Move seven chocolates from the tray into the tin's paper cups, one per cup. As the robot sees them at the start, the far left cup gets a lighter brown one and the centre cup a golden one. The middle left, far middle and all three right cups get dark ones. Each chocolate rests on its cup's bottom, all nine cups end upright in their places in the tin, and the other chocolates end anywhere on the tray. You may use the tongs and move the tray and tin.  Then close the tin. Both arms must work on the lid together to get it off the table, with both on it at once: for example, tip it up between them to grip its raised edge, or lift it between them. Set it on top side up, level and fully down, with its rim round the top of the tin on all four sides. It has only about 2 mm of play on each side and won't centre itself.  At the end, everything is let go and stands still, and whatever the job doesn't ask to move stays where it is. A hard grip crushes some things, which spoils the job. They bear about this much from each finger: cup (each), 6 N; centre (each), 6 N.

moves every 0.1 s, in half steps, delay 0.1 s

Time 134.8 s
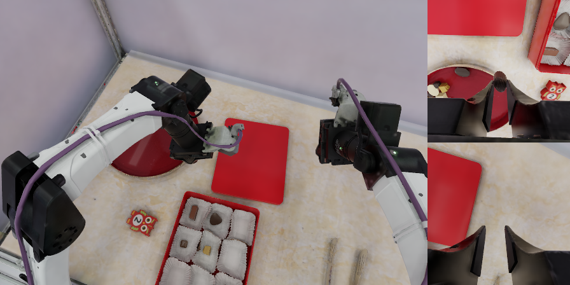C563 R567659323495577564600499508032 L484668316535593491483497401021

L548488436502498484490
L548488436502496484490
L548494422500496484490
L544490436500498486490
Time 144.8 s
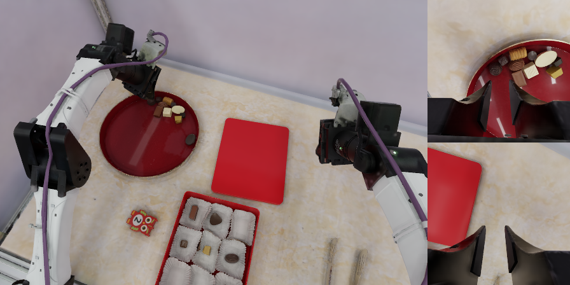C563 R567659323495577564600499508032 L446678381531585542580500440029

L500504498
L502504498
L500504498
L500504498
L500504498
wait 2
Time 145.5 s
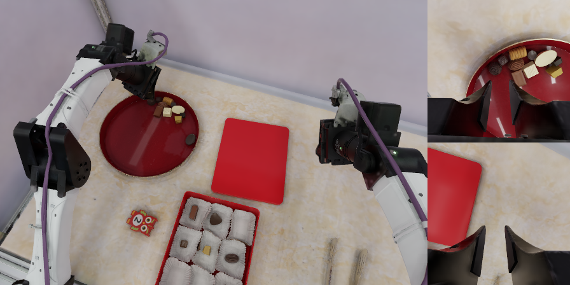C563 R567659323495577564600499508032 L446679381531585541580500440029

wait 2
L500514510500504498505
L499526518502508498505
L499526520503508496500
L502542516501510496500
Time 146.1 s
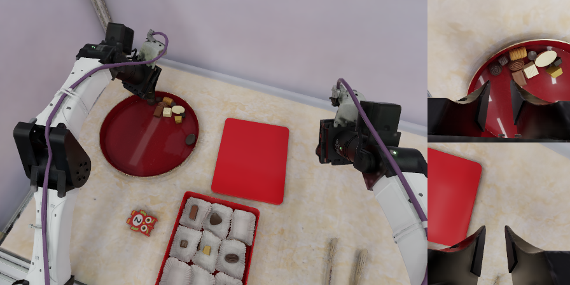C563 R567659323495577564600499508032 L446677382532585543579501439034

L500558514498508498500
L500568512496506497500
L500574510496506499500
L501580506494506499500
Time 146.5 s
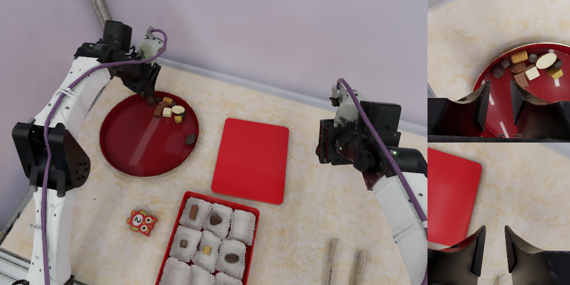C563 R567659323495577564600499508032 L446677383533583544578502438034

L499580504492504499500
L501578504492504499500
L501578504494504497500
L500576502492504499500
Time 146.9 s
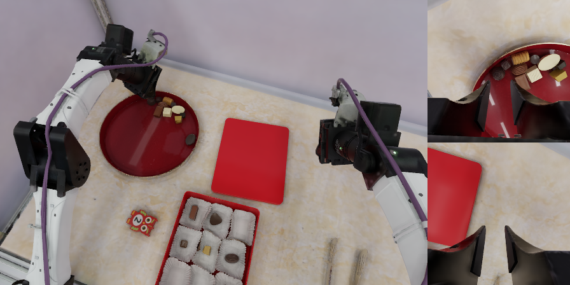C563 R567659323495577564600499508032 L446680384533583544578502438034

L500572500492504499500
L499554506494504497500
L499550506
L499550504494504497500
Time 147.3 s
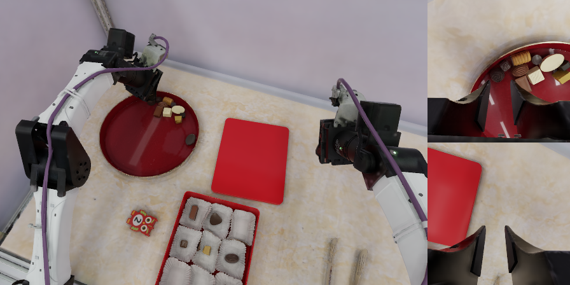C563 R567659323495577564600499508032 L446682383533584543578501437034

L499550504
L499548504
L501534504
L503510505
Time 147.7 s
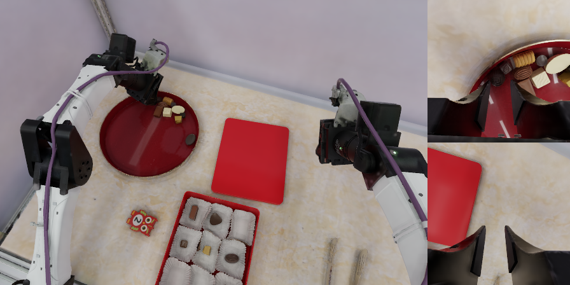C563 R567659323495577564600499508032 L445690382534585539577498436034

L503490507
L503486505
L502492502
L500492500
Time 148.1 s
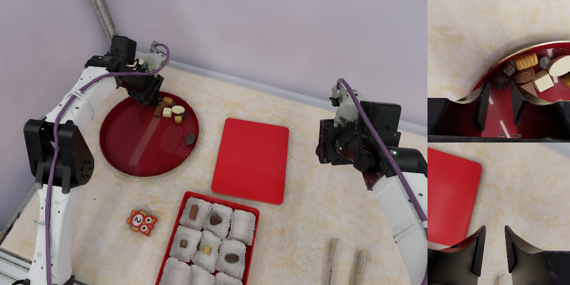C563 R567659323495577564600499508032 L446690383535585540577498436034

L500494500
L500496498
L500496498
L500496498
L500496498
L500496498
L500496498
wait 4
L500496500
L500494500
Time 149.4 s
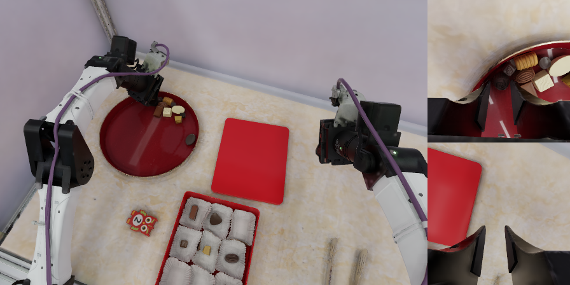C563 R567659323495577564600499508032 L446690383535585540577498436034

L500492502
L500492502
L500492502502498500466
L500494502502498500466
L500494502502498500474
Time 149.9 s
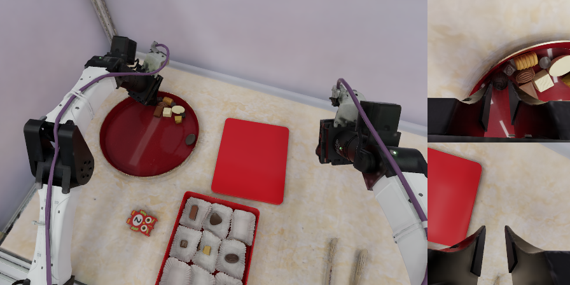C563 R567659323495577564600499508032 L446690383535585540577498436026

L498492502502498500474
L498492502502498502474
L498496502
hold
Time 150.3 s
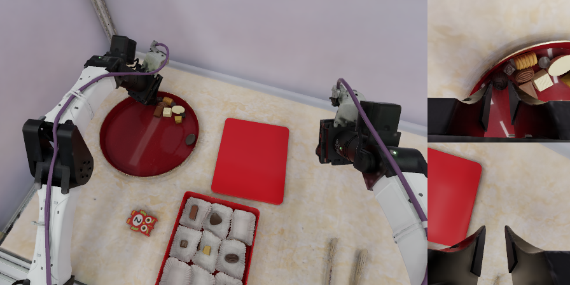C563 R567659323495577564600499508032 L446689383535584541577499436026

L498474502504500501490
L498446502508502499490
L508414487510508500490
L518394472510516500490
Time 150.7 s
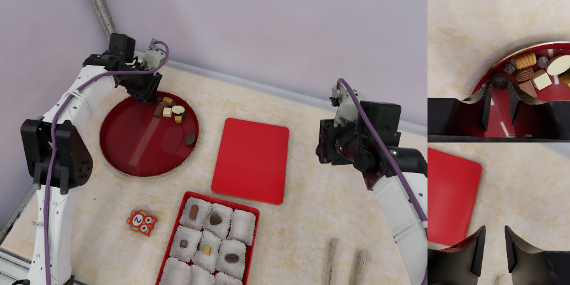C563 R567659323495577564600499508032 L446684384535583543577501436026

L532408448502522500490
L545436430494528501490
L558468412484532502490
L550500423480528501490
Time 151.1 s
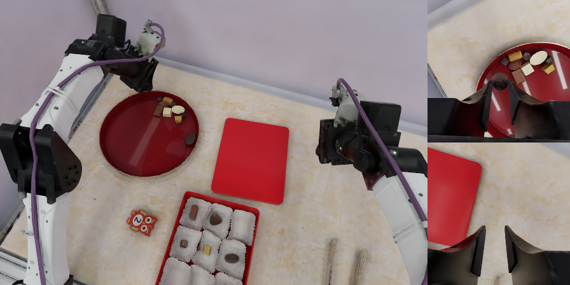C563 R567659323495577564600499508032 L449666379538580546572506431026

L551510419482526501490
L547510414484526502490
L553502405486528502490
L551488433492524499490
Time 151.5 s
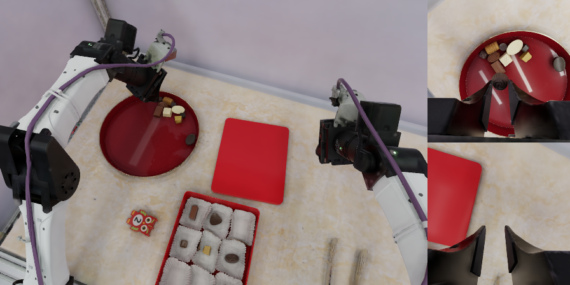C563 R567659323495577564600499508032 L454667369540584537566502425026

L555490433496526497490
L553504427494526497490
L556518413492526499490
L552512437496522497490
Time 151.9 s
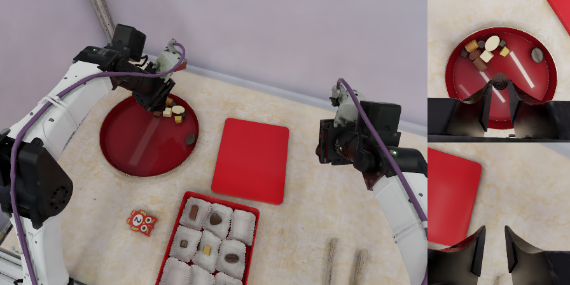C563 R567659323495577564600499508032 L461665356542586530558500418026

L559504442501524494490
L557504442501524494490
L559508428499526496490
L553508441499522496490
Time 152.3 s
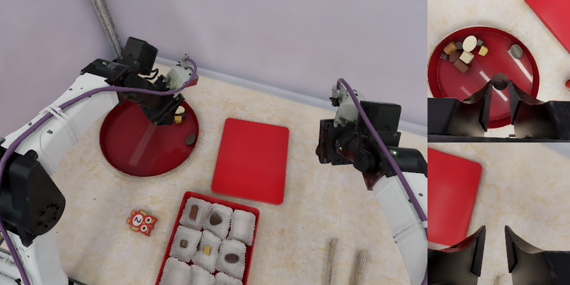C563 R567659323495577564600499508032 L468665347545585527551500414026

L558506440499524494490
L556508438499524494490
L558512426497524495490
L552510439497522495490
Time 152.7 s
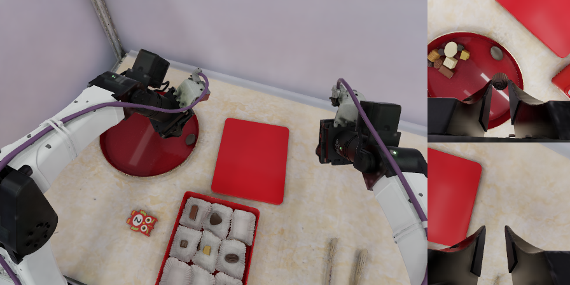C563 R567659323495577564600499508032 L475665337547585523543501410026

L556508440499522496490
L554510437499522496490
L558514424496524497490
L550512437496520497490
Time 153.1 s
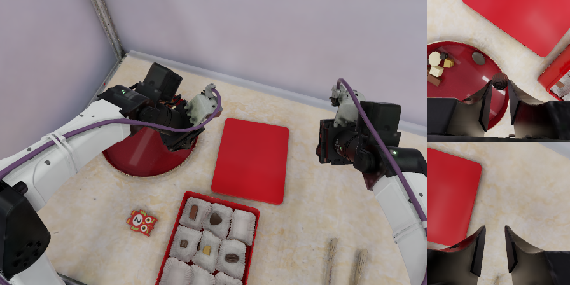C563 R567659323495577564600499508032 L481664329550584520535501406026

L552510437496520497490
L550512437496520499490
L554514423496522499490
L546514436494518499490
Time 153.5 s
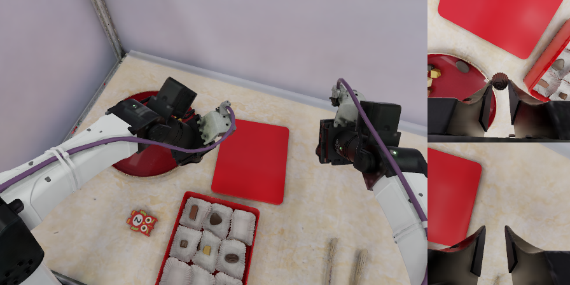C563 R567659323495577564600499508032 L489664318552584514524501403026

L544514434496516499490
L544512438496516501490
L550516425494518501490
L544516438494514501490
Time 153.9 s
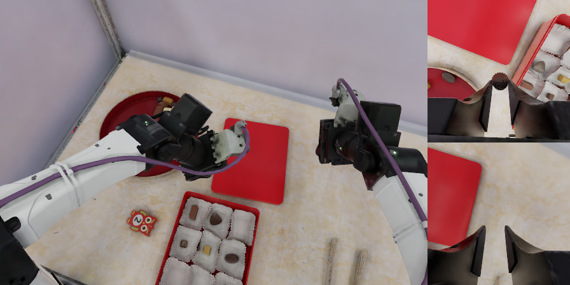C563 R567659323495577564600499508032 L496664308554583509515501401026

L542518436495514503490
L540516437495514503490
L548516426495516503490
L540516439495514503490
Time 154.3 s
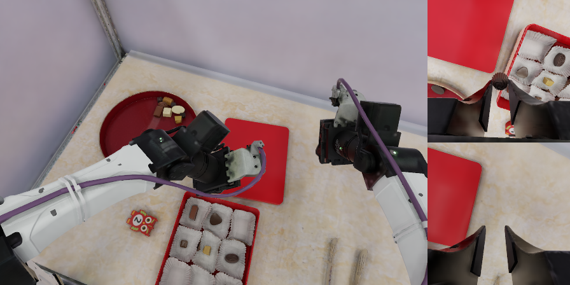C563 R567659323495577564600499508032 L503664298555583504506501400026

L540518437495512503490
L538518439497512504490
L545518428497514504490
L538518439497514506490
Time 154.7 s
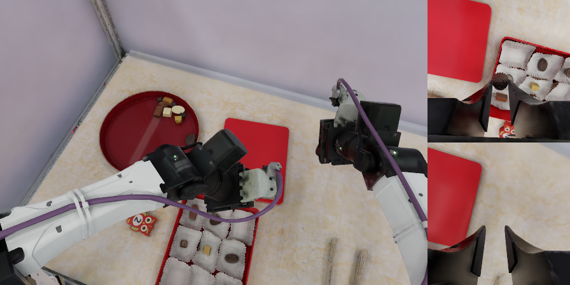C563 R567659323495577564600499508032 L509663289556583500499501400026

L529546454497514506490
L520574473497514506490
L515580484497512506490
L510594489497510508490
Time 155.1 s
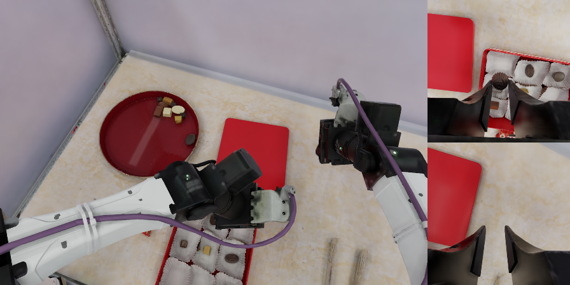C563 R567659323495577564600499508032 L513666281556583496492501400026

L513598492497510506490
L511588494497508506490
L511586494495508507490
L511578496495508505490
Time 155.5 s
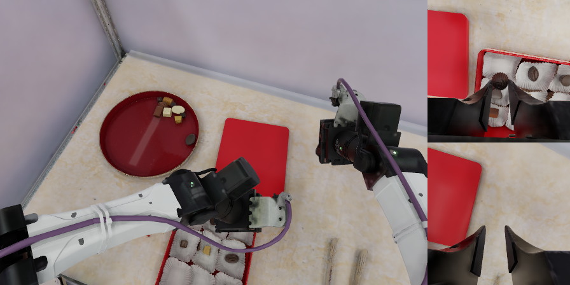C563 R567659323495577564600499508032 L513674281556583496490501400026

L511576496495508505490
L505572491495508507490
L503568490495506507490
L503564490495506507490
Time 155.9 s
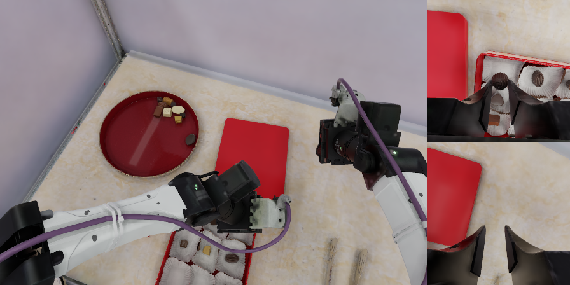C563 R567659323495577564600499508032 L515678282556583496490502401026

L501566490495506507490
L501568490493506509490
L500570490493506509490
L500568490493506509490
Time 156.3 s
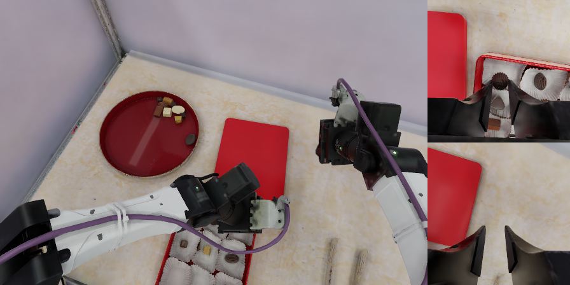C563 R567659323495577564600499508032 L515680282557582496490503401026

L498564488493506509490
L498556488493506509490
L498552488493506509490
L496550487493506509490
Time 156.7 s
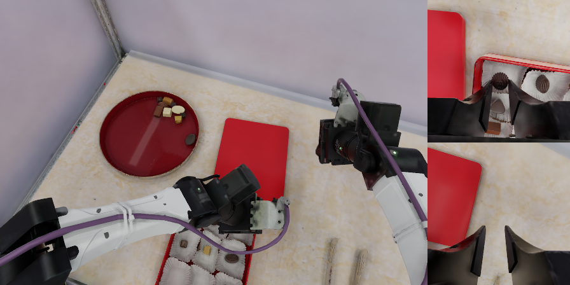C563 R567659323495577564600499508032 L516682282557582497490503401026

L496550487493506509490
L496550487493506509490
L494546487493506509490
L496532487495506507490
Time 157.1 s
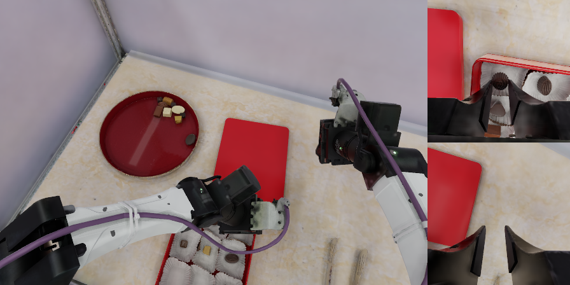C563 R567659323495577564600499508032 L515687282554584495489501401026

L499512492
L503498494
L503496496
L500496498
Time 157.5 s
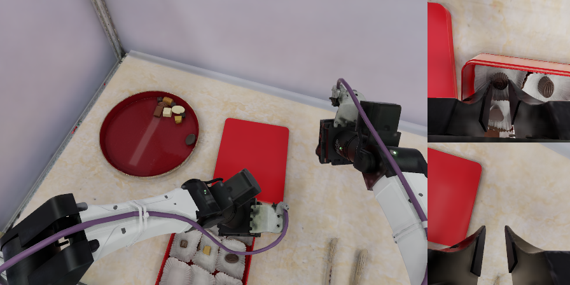C563 R567659323495577564600499508032 L515689281553584493487499401026

L500496500
hold
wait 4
L500496500
L502496502
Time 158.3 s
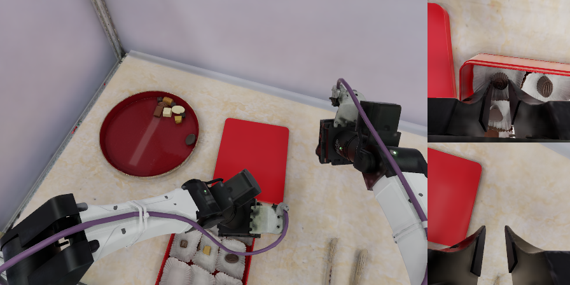C563 R567659323495577564600499508032 L515689281553585492487499401026

L502496502
L504496503
L504496503
L504496503
L502496502
hold
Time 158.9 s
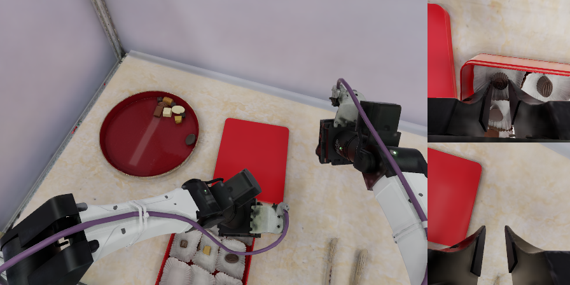C563 R567659323495577564600499508032 L515689281553584492487499401026

hold
R479512503500504512540 L500498500500498500514
R461522506501506522540 L500498500500498500509
R436536509503508535540 L500472500500498500508
R416548509504508543518 L500446500
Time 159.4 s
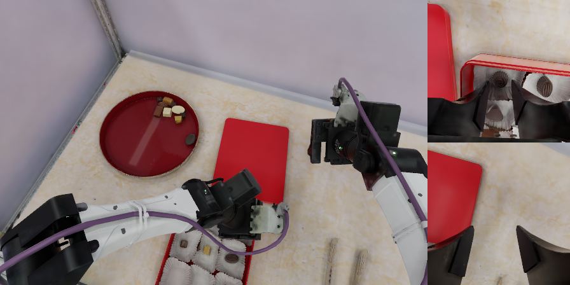C563 R566660324495576564600502506072 L515689281553585492487499401036

R401552511505508549514 L500416500
R398544517506510554500 L498394500
R404534522508510552500 L492386511499488496500
R412532523509510550500 L487388522497478493500
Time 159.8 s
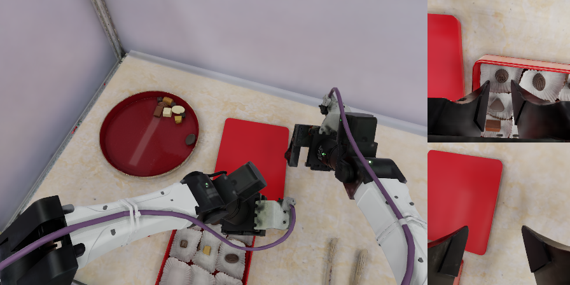C563 R553668324482573566597524500088 L517676282554584493487500401035

R435526518506506537500 L476424539491464493500
R457522514504504525500 L472456552487454492500
R474516508502502516500 L469480568485446490500
R483514504500500510500 L475488571486444488500
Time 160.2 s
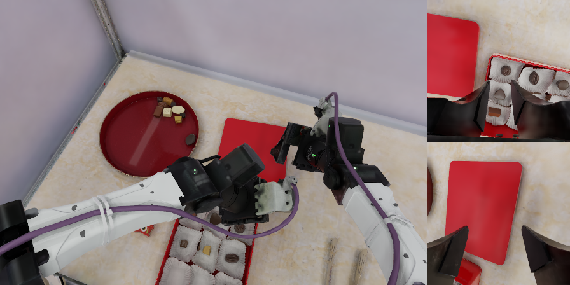C563 R547670326476568569593536497088 L515667288558581498503496400035

R484518500499498508500 L481488570488444484500
R484522498497498506500 L485488571491442480500
R486520496495498505500 L487486575493440481500
R490516497 L488484581495440479500
